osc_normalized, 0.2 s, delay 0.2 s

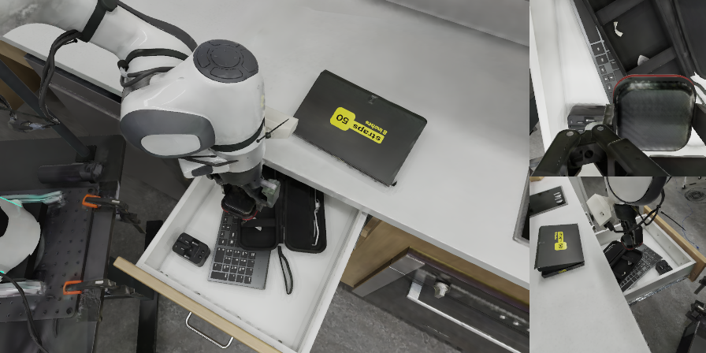R 526 18 37, -1 -6 -100, 86 -52 2, 68. Camera 557 -244 658, 2 44 -90, 100 -6 -1

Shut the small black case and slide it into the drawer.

[0.040, -0.159, -0.047, -0.006, -0.024, -0.005, 0.30]
